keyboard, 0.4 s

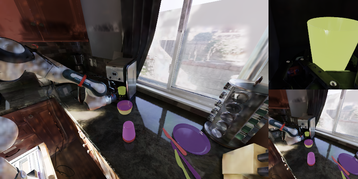R -103 449 743, 65 16 74, 75 0 -66, 79. Camera 504, 0 48 88, 100 0 0

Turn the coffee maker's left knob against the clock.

> a6 r2 s6
